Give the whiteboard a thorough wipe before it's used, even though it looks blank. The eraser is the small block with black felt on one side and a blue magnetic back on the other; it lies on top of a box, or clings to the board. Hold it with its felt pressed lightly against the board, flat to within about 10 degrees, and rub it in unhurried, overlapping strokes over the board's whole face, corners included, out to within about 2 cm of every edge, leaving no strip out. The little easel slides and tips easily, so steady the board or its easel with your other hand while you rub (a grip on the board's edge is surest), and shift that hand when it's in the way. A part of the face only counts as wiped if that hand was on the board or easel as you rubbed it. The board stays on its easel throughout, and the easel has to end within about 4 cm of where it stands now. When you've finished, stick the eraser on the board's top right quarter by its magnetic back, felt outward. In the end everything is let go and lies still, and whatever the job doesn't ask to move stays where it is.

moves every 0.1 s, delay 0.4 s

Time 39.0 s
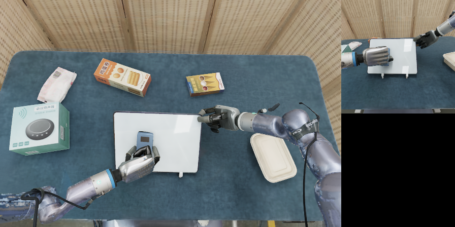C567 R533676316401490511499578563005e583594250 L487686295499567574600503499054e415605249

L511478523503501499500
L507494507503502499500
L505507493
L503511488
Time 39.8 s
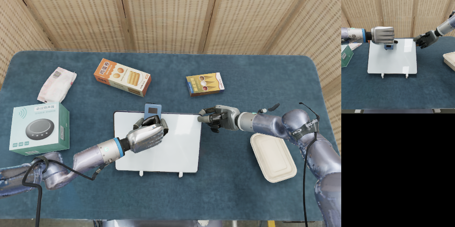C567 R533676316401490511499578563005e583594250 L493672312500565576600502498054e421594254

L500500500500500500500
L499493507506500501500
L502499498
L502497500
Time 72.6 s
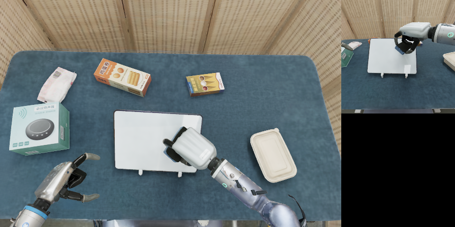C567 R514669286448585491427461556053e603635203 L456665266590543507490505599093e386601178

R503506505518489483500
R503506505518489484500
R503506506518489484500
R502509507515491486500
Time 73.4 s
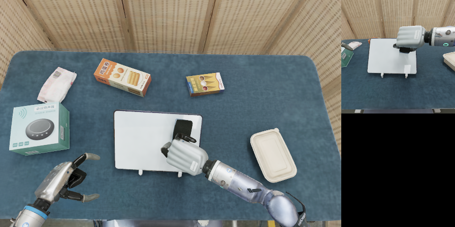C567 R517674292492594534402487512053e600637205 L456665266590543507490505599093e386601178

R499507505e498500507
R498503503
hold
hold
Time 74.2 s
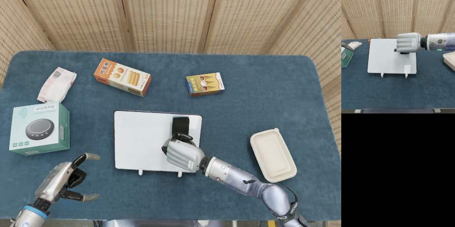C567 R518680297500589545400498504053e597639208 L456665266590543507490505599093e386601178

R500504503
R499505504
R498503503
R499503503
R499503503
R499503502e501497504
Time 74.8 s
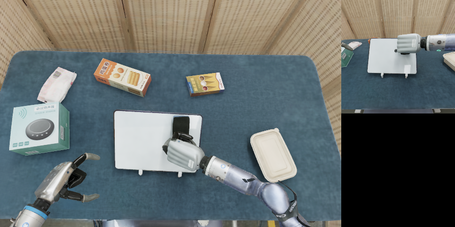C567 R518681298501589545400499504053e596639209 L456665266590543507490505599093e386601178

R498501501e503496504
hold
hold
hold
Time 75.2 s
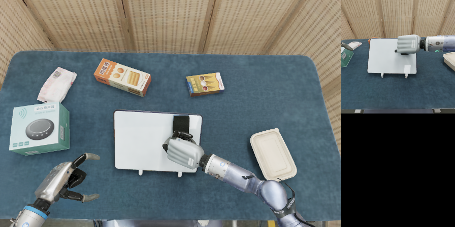C567 R518683299501589545400499504053e595640210 L456665266590543507490505599093e386601178

hold
R500500500500500500529
R500500500500500500529
R500500500500500500515
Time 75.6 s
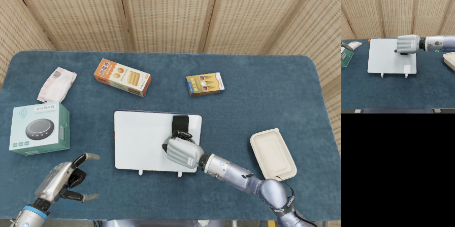C567 R518683299500590545400498504053e595639211 L456665266590543507490505599093e386601178

R500500500500500500505
hold
hold
hold
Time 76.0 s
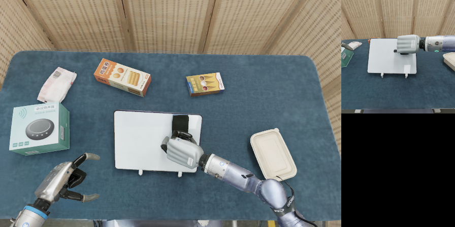C567 R518683299500589545400498504071e595639211 L456665266590543507490505599093e386601178

R500498498
R500495496
R500489491
R502486488
R508483483500502501500
R515482479499504503500
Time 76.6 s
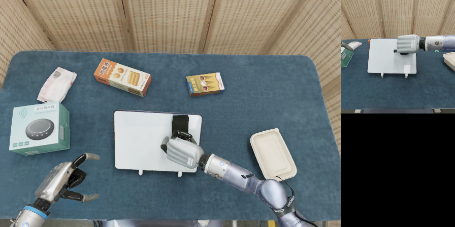C567 R518682299500590545400498504072e596638210 L456665266590543507490505599093e386601178

R522484478499505504500
R523487480498505505500
R520490484498505505500
R517493487499504504500
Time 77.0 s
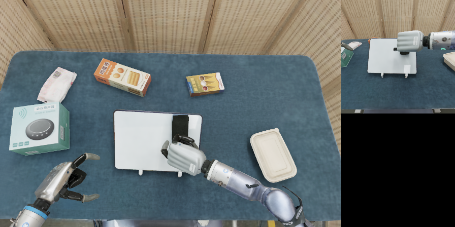C567 R519676293499590544400496506072e601636206 L456665266590543507490505599093e386601178

R514495489498503503500
R512496491498503503500
R509496493499503503500
R508497494499502502500
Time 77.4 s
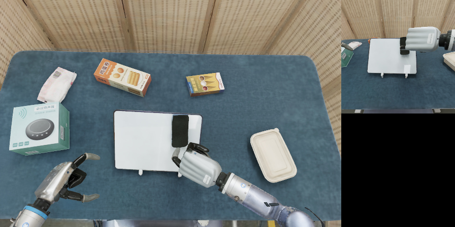C567 R527671285496591542401490513072e605634194 L456665266590543507490505599093e386601178

R504496496
R505497496500501502500
R505497496
R506498495499502502500
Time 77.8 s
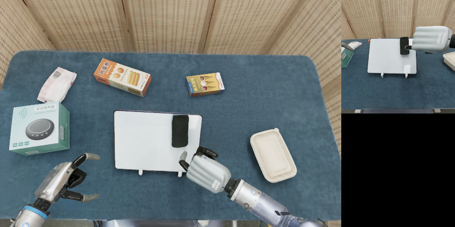C567 R532670282495591540402487517072e606634187 L456665266590543507490505599093e386601178

R505498496
R503498498
R501498499
hold
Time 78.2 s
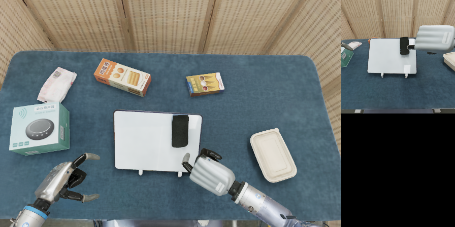C567 R534669281493591540403485518072e606634184 L456665266590543507490505599093e386601178

hold
hold
hold
hold
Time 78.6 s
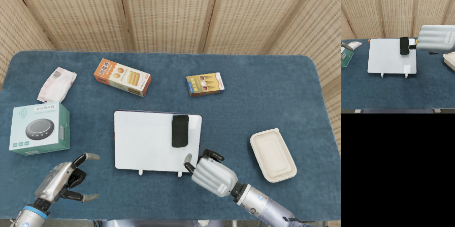C567 R535668280493592540403484519072e606633183 L456665266590543507490505599093e386601178

hold
hold
hold
hold
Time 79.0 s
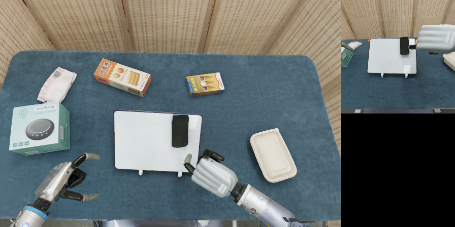C567 R535668280493592540403484519072e606633183 L456665266590543507490505599093e386601178

hold
hold
hold
hold
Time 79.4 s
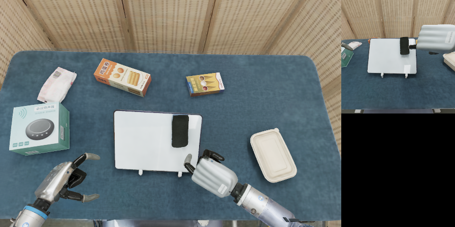C567 R535668280493591540403484519072e606633183 L456665266590543507490505599093e386601178

done
